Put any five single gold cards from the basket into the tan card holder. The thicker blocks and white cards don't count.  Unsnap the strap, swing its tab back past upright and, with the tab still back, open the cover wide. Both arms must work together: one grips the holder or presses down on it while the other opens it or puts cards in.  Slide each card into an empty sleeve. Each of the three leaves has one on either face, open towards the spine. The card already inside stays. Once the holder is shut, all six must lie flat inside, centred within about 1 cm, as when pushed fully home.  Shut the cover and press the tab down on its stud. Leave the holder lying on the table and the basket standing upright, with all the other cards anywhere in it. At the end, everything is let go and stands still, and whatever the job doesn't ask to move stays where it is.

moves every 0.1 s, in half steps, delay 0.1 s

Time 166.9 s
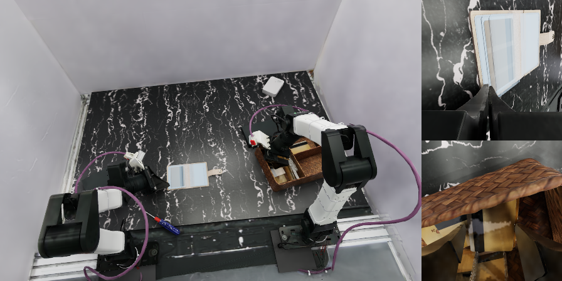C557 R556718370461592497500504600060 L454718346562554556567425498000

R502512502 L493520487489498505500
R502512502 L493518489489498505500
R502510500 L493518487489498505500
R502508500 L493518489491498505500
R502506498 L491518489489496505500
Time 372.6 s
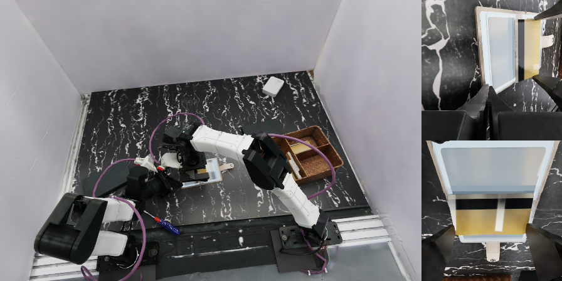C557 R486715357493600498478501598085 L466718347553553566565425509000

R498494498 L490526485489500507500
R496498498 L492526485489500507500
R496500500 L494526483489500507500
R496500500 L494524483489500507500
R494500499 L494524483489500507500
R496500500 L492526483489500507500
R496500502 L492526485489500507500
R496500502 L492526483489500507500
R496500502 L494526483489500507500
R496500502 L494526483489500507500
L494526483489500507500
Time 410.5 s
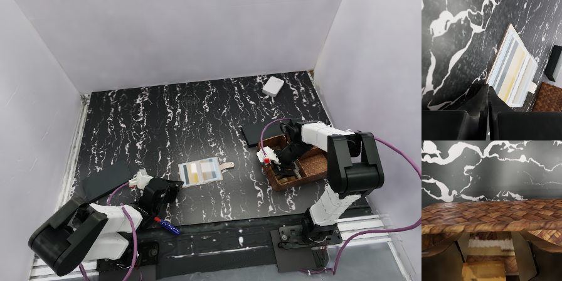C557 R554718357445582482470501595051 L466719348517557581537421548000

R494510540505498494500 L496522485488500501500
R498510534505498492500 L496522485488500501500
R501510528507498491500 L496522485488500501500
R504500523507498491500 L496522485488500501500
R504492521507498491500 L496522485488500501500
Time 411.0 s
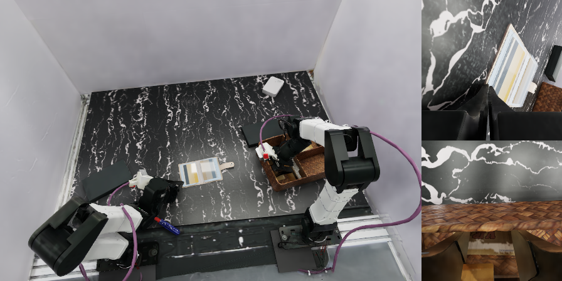C557 R553718359444580481470502595051 L466719348517557581537421548000

R504482521507498491500 L496522485488500501500
R504472519507498491500 L496522485488500501500
R502466514507498491539 L496522485488500501500
R501464506505498490539 L496522485488500501500
R502468500503498490529 L496522485488500501500
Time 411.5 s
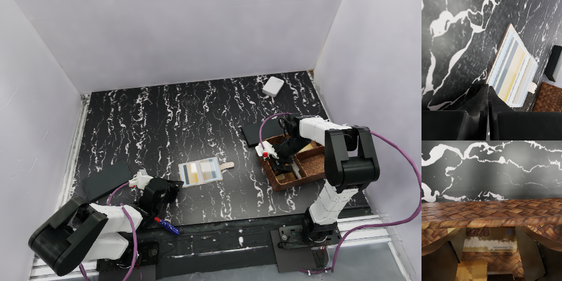C557 R553717361444581482470500595089 L466719348517557581537421548000

R502470500503498490500 L496522485488500501500
R504470504505500492500 L496522485488500501500
R503470508507500493500 L496520485488500501500
R503470508507500493500 L496522485488500501500
R505472509507500493500 L496522485488500501500
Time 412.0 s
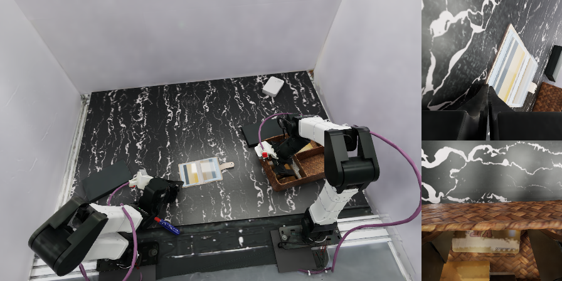C557 R553717360445581481469501595090 L466719348517557581537421548000

R503474506507500495500 L496522485488500501500
R504486502 L496522485488500501500
R502498498 L496522485488500501500
R502504498 L496522485488500501500
L496522485488500501500
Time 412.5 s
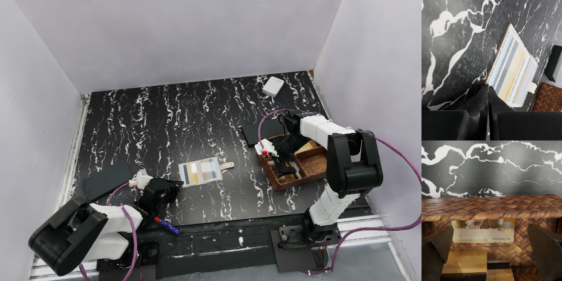C557 R553713361447583484469499595090 L466719348517557581537421548000

L496522485488500501500
L496522485488500501500
L496522485488500501500
L496522485488500501500
L496522485488500501500
L496520485488500501500
L496520485488500501500
L496522485488500501500
L496522485488500501500
L496522485488500501500
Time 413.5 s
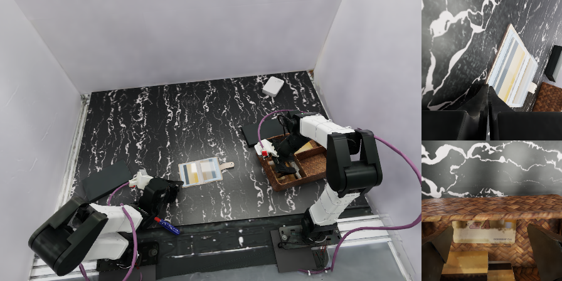C557 R554713361448583483469500595090 L466719348517557581537421548000

L496522485488500501500
R496504498 L496522485488500501500
R494510495502502500500 L496522485488500501500
R493514491502504500500 L496522485488500501500
R492518485500506500500 L496522485488500501500
R494518479498506500500 L496522485488500501500
R494516479498506500500 L496522485488500501500
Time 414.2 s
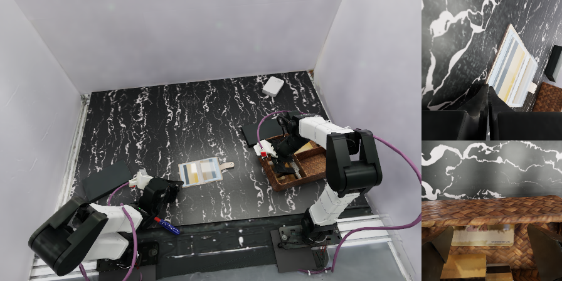C557 R553715361447584484470499595090 L466719348517557581537421548000

R494514481500506500500 L496522485488500501500
R494512483 L496522485488500501500
R494506485 L496522485488500501500
R495500489 L496522485488500501500
R497498492 L496522485488500501500
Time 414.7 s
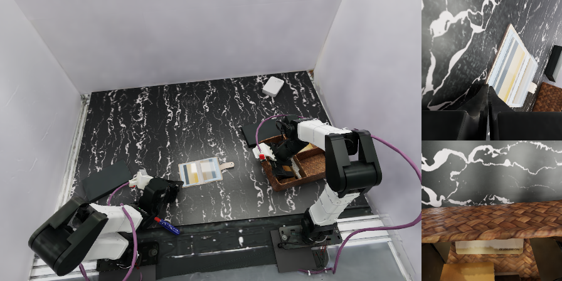C557 R553717359448584484472501596090 L466719348517557581537421548000

R497498490 L496522485488500501500
R497498488 L496522485488500501500
R497498490 L496520485488500501500
R497498494 L496520485488500501500
R498500498 L496522485488500501500
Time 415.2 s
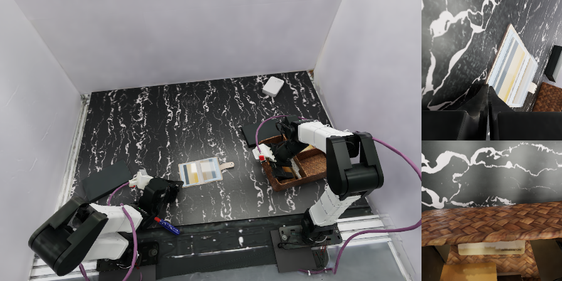C557 R552717358447584485473500596090 L466719348517557581537421548000

L496522485488500501500
L496522485488500501500
L496522485488500501500
L496522485488500501500
L496522485488500501500
R500506500 L496522485488500501500
R500512500 L496522485488500501500
R500518500 L496522485488500501500
R500522500 L496522485488500501500
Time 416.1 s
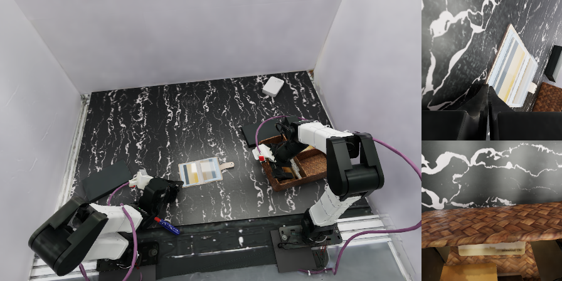C557 R552717358447584486473499596090 L466719348517557581537421548000

R500518500 L496522485488500501500
R500514500 L496522485488500501500
R500514498 L496522485488500501500
R500512498 L496522485488500501500
R500512498 L496522485488500501500
R500512498 L496522485488500501500
R500512498 L496522485488500501500
R500512498 L496522485488500501500
R500512498 L496522485488500501500
R500512498 L496522485488500501500
R500512498 L496522485488500501500
R500512498 L496522485488500501500
R500512498 L496520485488500501500
R500512498496500500490 L496520485488500501500
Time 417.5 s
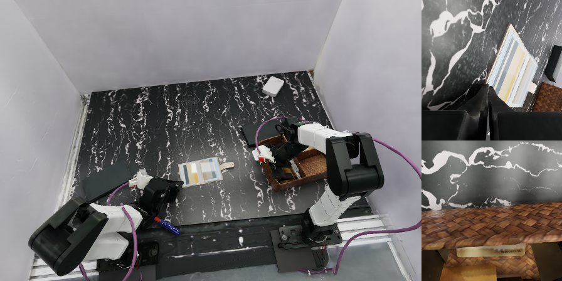C557 R552718358447584487473498596090 L466719348517557581537421548000

R500512498496500500490 L496522485488500501500
R500512500498500500493 L496522485488500501500
R498510502 L496522485488500501500
R500510502 L496522485488500501500
R500510502 L496522485488500501500
R500510502500500500506 L496522485488500501500
R500510502 L496522485488500501500
R500510502 L496522485488500501500
R498510502 L496522485488500501500
R500510502 L496522485488500501500
R500510502 L496522485488500501500
R500510502 L496522485488500501500
R500510502 L496522485488500501500
R500510502 L496522485488500501500
R500510502 L496522485488500501500
R498510502 L496522485488500501500
R500510502 L496522485488500501500
R500510502 L496522485488500501500
R500500500 L496522485488500501500
R502490500 L496520485488500501500
R504478498 L496522485488500501500
R504466496 L496522485488500501500
R504442498 L496522485488500501500
R506420501 L496522485488500501500
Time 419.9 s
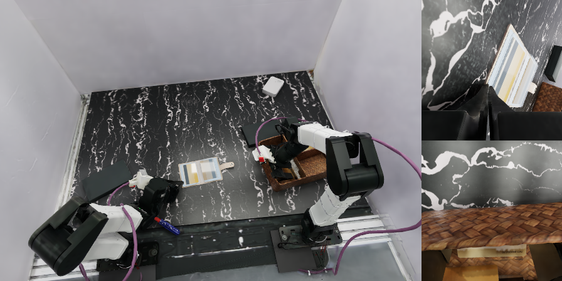C557 R552718357447584485473500596085 L466719348517557581537421548000

R505392507 L496522485488500501500
R506376505 L496522485488500501500
R506370497 L496522485488500501500
R507368489 L496522485488500501500
R484394498 L496522485488500501500
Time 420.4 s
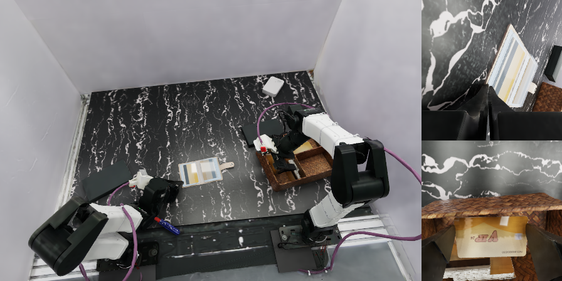C557 R552702360447584488473497596085 L466719348517557581537421548000

R461420508496502498500 L496522485488500501500
R444444516494502497500 L496522485488500501500
R426464518492504495500 L496522485488500501500
R423474524494508495500 L496522485488500501500
R425476524496510496500 L496522485488500501500
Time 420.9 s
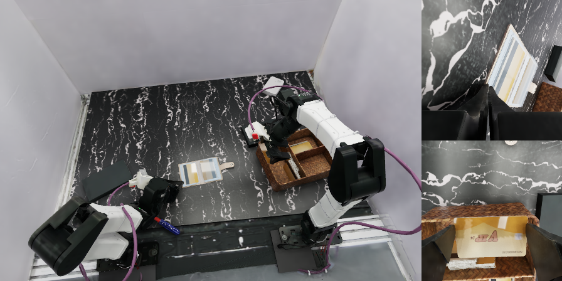C557 R542691364448584485471499596085 L466719348517557581537421548000

R423478526500510496500 L496522485488500501500
R418480531504512498500 L496520485488500501500
R418486531506510499500 L496520485488500501500
R417490527508510499500 L496522485488500501500
R415492527508510501500 L496522485486500500500
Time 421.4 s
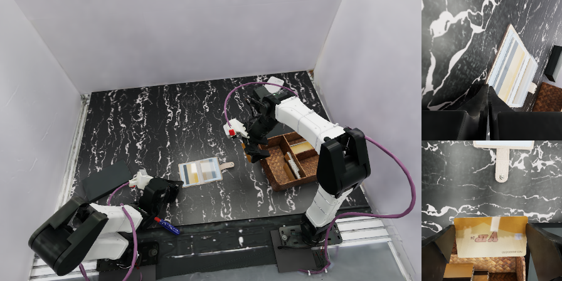C557 R526692365449584482472504596085 L466719348517557581537421548000

R415492527510512501500 L496522485486500500500
R413496523510512503500 L496522485488500501500
R409498520510512505500 L496522485488500501500
R411498518510510505500 L496522485486500500500
R408500516509510507500 L496522485488500501500
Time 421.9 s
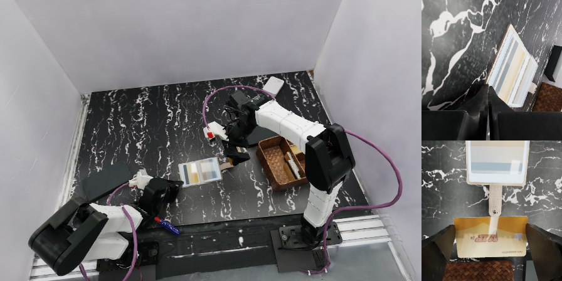C557 R510696364449584481474506596085 L466719348517557581537421548000

R406500514511510507500 L496522485488500501500
R410500510511510509500 L496522483486500500500
R409502506511510509500 L496522485488500501500
R409502506511510511500 L496522485488500501500
R413502506511510511500 L496522485488500501500
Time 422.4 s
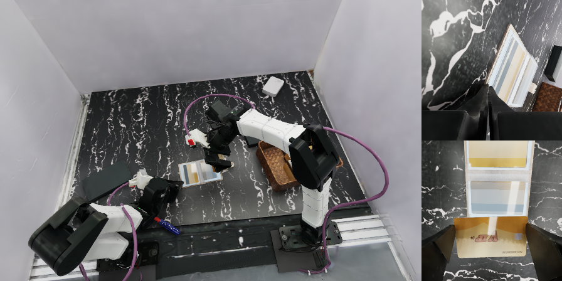C557 R495701359448583481475507597085 L466719348517557581537421548000

R432494515511510511500 L496522485488500501500
R440492516511510509500 L496522485486500500500
R448488518511510509500 L496522485486500500500
R450490515511508509500 L496522485488500501500
R452488513511506509500 L496522485488500501500
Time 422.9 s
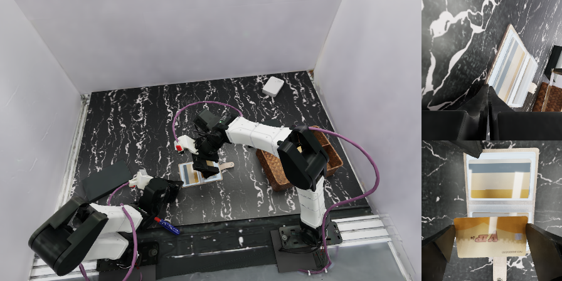C557 R485706356446582481478508597085 L466719348517557581537421548000

R456486515511506509500 L496522485488500501500
R462484518511506509500 L496522485486500500500
R466486518511504507500 L496522483486500500500
R468486519509504507500 L496522483488500501500
R468486517509504507500 L496522485488500501500
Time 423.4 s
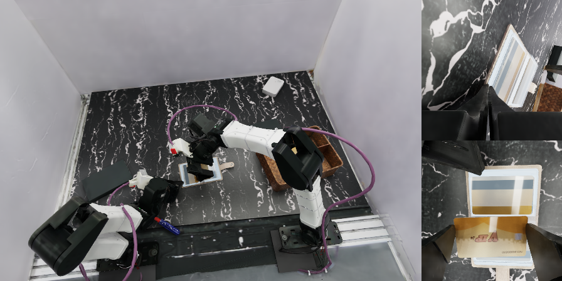C557 R481708354444581481478508597085 L466719348517557581537421548000

R468482519511504507500 L496522485486500500500
R470476521511504509500 L496522485488500501500
R473474523513504509500 L496522485488500501500
R477474524513504507500 L496522485488500501500
R479474524511504507500 L496522485488500501500
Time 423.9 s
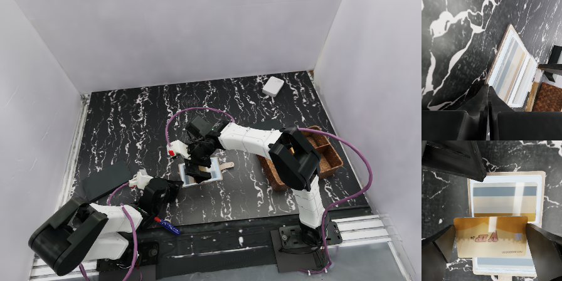C557 R479709353444580481479508597085 L466719348517557581537421548000

R481474524511504505500 L496522485486500500500
R483474522511504505500 L496522485488500501500
R483476522511502505500 L496522485488500501500
R488482515508502505500 L496522483488500501500
R493488509 L496522483486500500500
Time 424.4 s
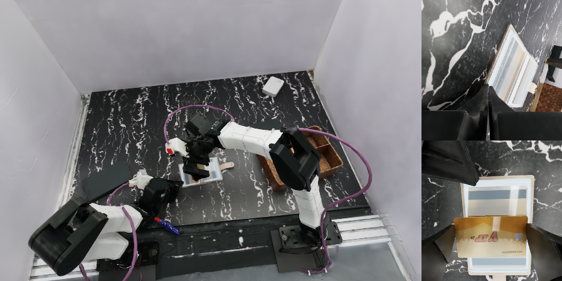C557 R477707356442580485480504598085 L465719348517557581537421548000

R498494504 L496522485486500500500
R500496500 L496522485488500501500
R500496500 L496522485488500501500
L496522485488500501500
L496522485486500500500
L496522485488500501500
L496522483488500501500
L496522485488500501500
L496522485488500501500
L496522485488500501500
L496522485488500501500
R488502497500498514500 L496522485488500501500
R481508494501498524500 L496522485488500501500
R479510492501496528500 L496522485488500501500
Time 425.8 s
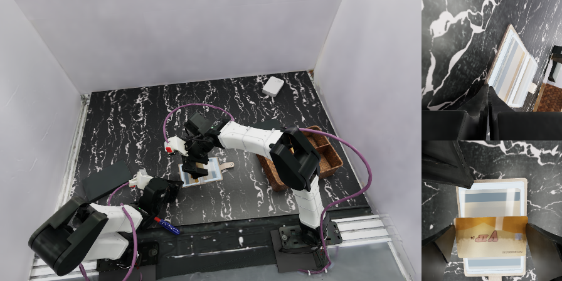C557 R475707357439578487480501598085 L465719348517557581537421548000

R487510491499496524500 L496522485488500501500
R486500496499496524500 L496522485488500501500
R494498499500496518500 L496522485488500501500
R504500498498498514500 L496522485488500501500
R506498497499498510500 L496522485488500501500
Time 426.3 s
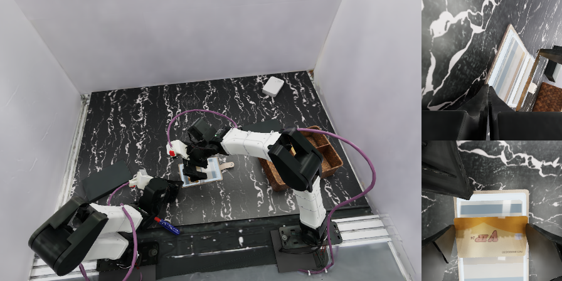C557 R473710356433573487479499598085 L465719348517557581537421548000

R512502497497498506500 L496522485488500501500
R516502500497498506500 L496522485488500501500
R516502500 L496522485488500501500
R516502498 L496522485488500501500
R512500497 L496522485488500501500
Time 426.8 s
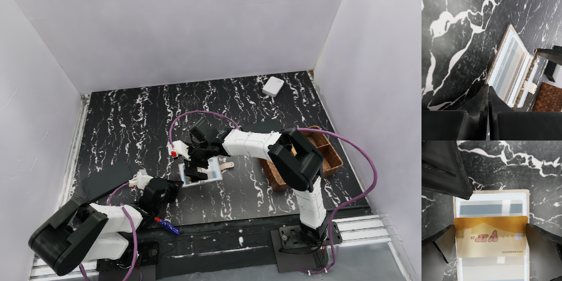C557 R474711356432572487479498598085 L465719348517557581537421548000

R511498495 L496522485488500501500
R511498495 L496522485488500501500
R511498495 L496522485488500501500
R510496497 L496522485488500501500
R504496498 L496522485488500501500
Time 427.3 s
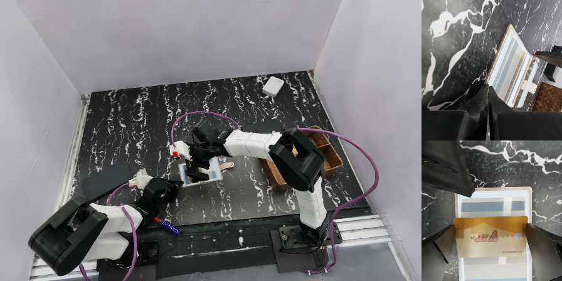C557 R475712355431571486479499598085 L465719348517557581537421548000

L496522485488500501500
L496522485488500501500
L496522485488500501500
L496522485488500501500
L496522485488500501500
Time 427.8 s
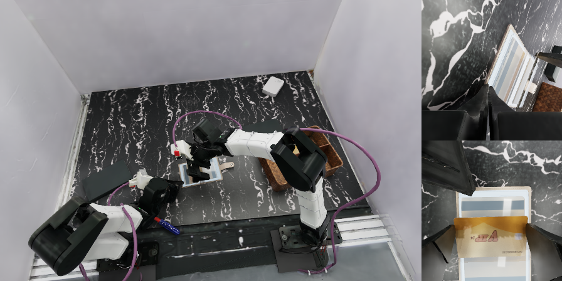C557 R475711355430570485478499598085 L465719348517557581537421548000

L496522485488500501500
R502506502 L496520485488500501500
R504510502 L496520485488500501500
R506512505 L496522485488500501500
R506514505 L496522485488500501500
R505514507 L496522483488500501500
R505514509 L496522485488500501500
R507516509 L496522483486500500500
R507518507 L496522483486500500500
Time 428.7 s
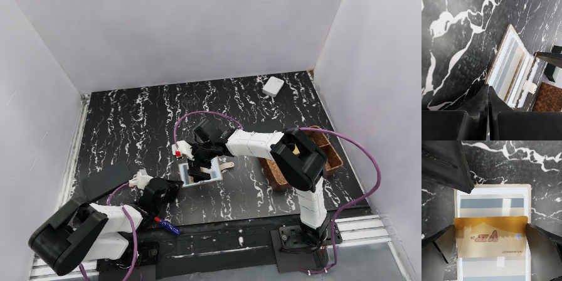C557 R476712356430570486478498598085 L465719348517557581537421548000

R506518505 L496522483488500501500
R504518502 L496522483488500501500
R502514502 L496522485488500501500
R502514502 L496522483486500500500
R502516500 L496522483486500500500
R502516500 L496522483488500501500
R502516500 L496522485488500501500
R502514500 L496522483488500501500
R502516500 L496522485488500501500
R502514500 L496522485488500501500
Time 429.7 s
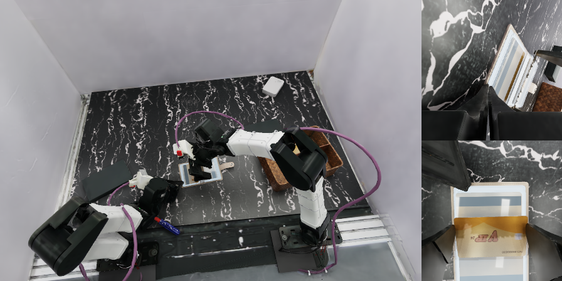C557 R477713357430570486478498598085 L465719348517557581537421548000

R502508500 L496522483488500501500
L496522483488500501500
L496522483488500501500
L496522483488500501500
R502504500 L496522485488500501500
R504506500 L496522485488500501500
R506506501 L496522483488500501500
R508508501 L496522485488500501500
R512508501 L496522483488500501500
R514508502 L496522483488500501500
R518510502 L496522485488500501500
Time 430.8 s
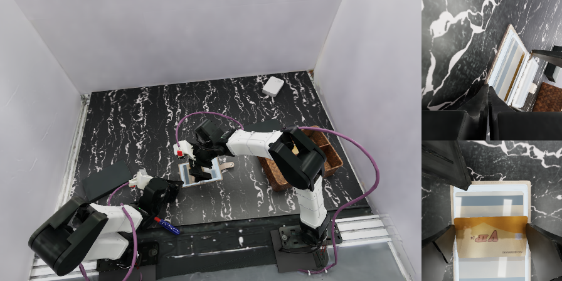C557 R477713357429569484478499597085 L465719348517557581537421548000

R522510504 L496522483488500501500
R528510505 L496522483488500501500
R532510505 L496522483488500501500
R526506503 L496522483486500500500
R518500500 L496522483488500501500
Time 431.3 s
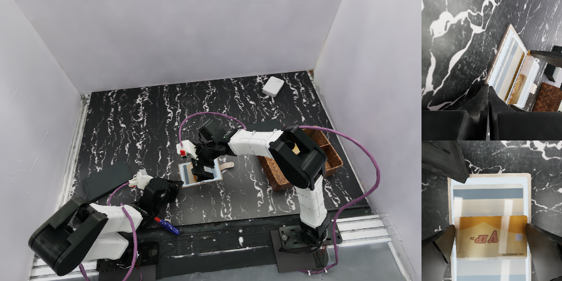C557 R479715358429569484478500598085 L465719348517557581537421548000

R512496499 L496522483488500501500
R510494497 L496522483488500501500
R510494497 L496522485488500501500
R510496497 L496522483488500501500
R510494499 L496522485488500501500
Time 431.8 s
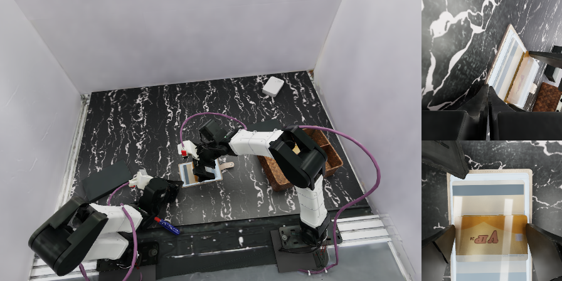C557 R480716358430569484478500598085 L465719348517557581537421548000

R508492499 L496522483488500501500
R506492501 L496522483486500500500
R504492502 L496522483486500500500
R500492502 L496522485488500501500
R500492502 L496522483488500501500
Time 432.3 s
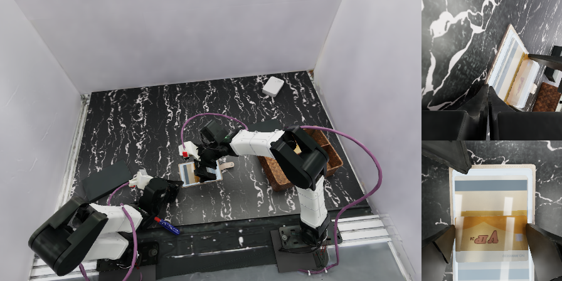C557 R481716357431570484478499597085 L465719348517557581537421548000

R498492502 L496522485488500501500
R496494502 L496522483488500501500
R496494502 L496522483488500501500
R496496502 L496522483488500501500
R496496502 L496522483488500501500
R496496502 L496522483488500501500
R496496502 L496522483488500501500
R496496502 L496522483488500501500
R496496502 L496522483488500501500
R496496502 L496522483488500501500
R496496502 L496522485488500501500
R500496502 L496522483488500501500
R504496504 L496522483488500501500
R508496505 L496522483488500501500
R511496505 L496522483488500501500
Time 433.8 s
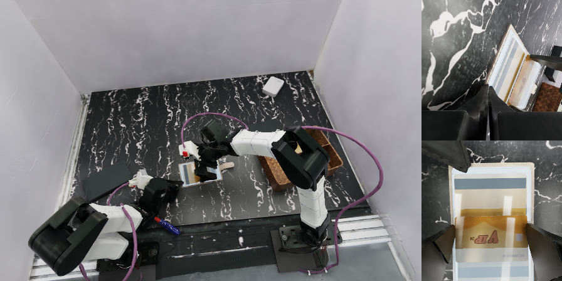C557 R482715358431570485478499598085 L465719348517557581537421548000

R516498504 L496522483488500501500
R518500500 L496522483488500501500
R521504496 L496522483488500501500
R521506494 L496522483488500501500
R521508492 L496522483488500501500
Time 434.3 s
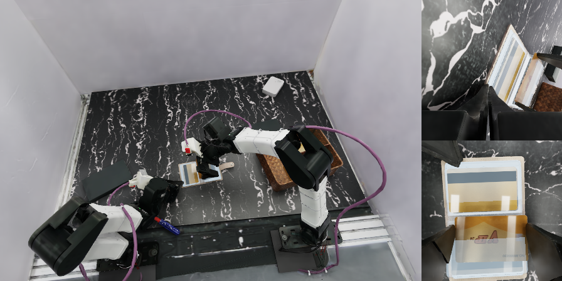C557 R484714360430570488480498598085 L465719348517557581537421548000

R521508490496494500500 L496522483488500501500
R519510490496494498500 L496522483488500501500
R517510490498494498500 L496522483488500501500
R515510490 L496522485488500501500
R515510490 L496522483488500501500
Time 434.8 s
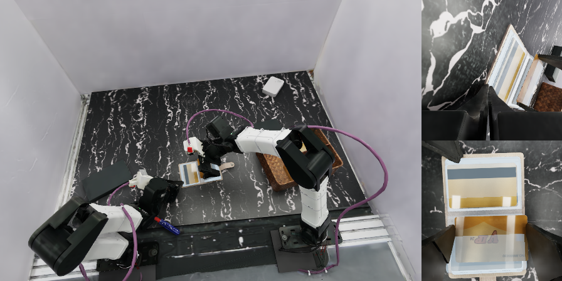C557 R485714360429569487480498598085 L465719348517557581537421548000

R515510490 L496522483488500501500
R515510490 L496522483488500501500
R513510491 L496522483488500501500
R511508493 L496522483486500500500
R509508495 L496522483486500500500
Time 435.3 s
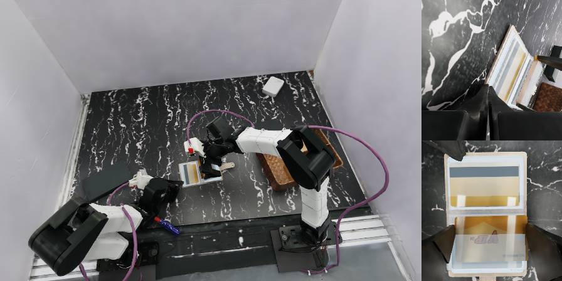C557 R485714360429569486478497598085 L466719348517557581537420548000

R509508495 L496524483486500500500
R509508495 L496524483486500500500
R509508495 L496524483486500500500
R509508495496502496500 L496524483486500500500
R508506497 L496524483486500500500
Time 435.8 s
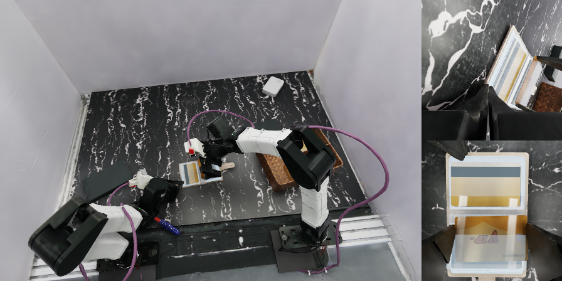C557 R486714360429569485477497597085 L466719348517556581537420548000

R506506499 L494524483486500500500
R504504500 L494524483486500500500
R504504500 L494524483488500501500
R504502500 L494524483488500501500
L494522483488500503500
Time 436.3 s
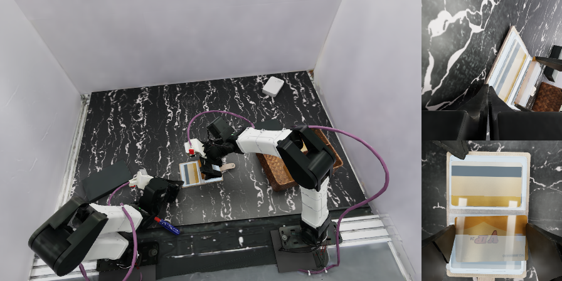C557 R486714359429569485477498597085 L466719348517557581537420548000

L494522485488500503500
L494522483488500503500
L494522483488500503500
L492522483488500503500
L492522483490500503500
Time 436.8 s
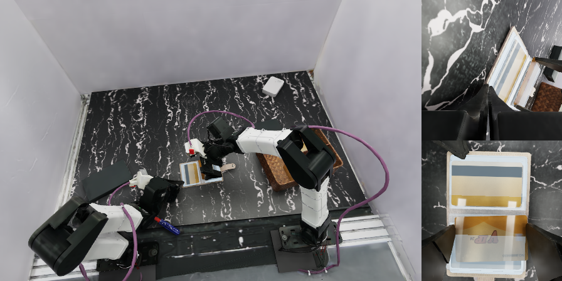C557 R486714359430569485477498597085 L466719348517557580536421549000

R500502500500502502500 L492522483490500503500
R502504500499504506500 L492522483490500503500
R502506500499504508500 L492522483490500503500
R500506500499504508500 L492522483490500503500
R500506498499504506500 L492522485489500505500
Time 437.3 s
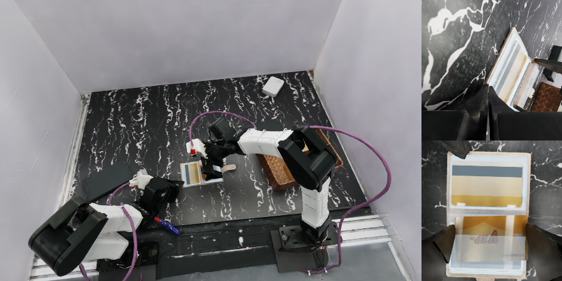C557 R487714359428568486479498598085 L466719348517557580536421549000

R500506498500506504500 L492522485489500505500
R502506496500506502500 L492522485489500505500
R502506496500506500500 L492522485491500505500
R500506496 L490522485491500505500
R498506498 L490522485491500505500
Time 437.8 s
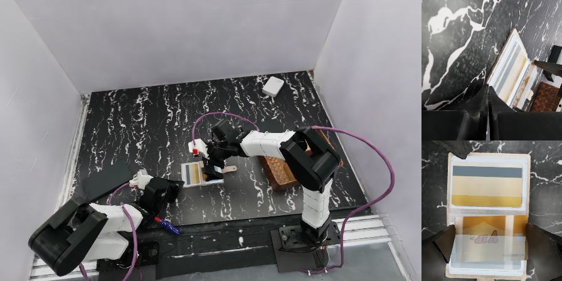C557 R488714358426566487482499598085 L466719348518558580535421549000

R498508500 L490520485491500505500
R498508500 L490522485491500505500
R498508498 L490522485491500505500
R498508498 L490522485491500505500
R498506500 L490522485491500505500
R498506498 L490520485491500505500
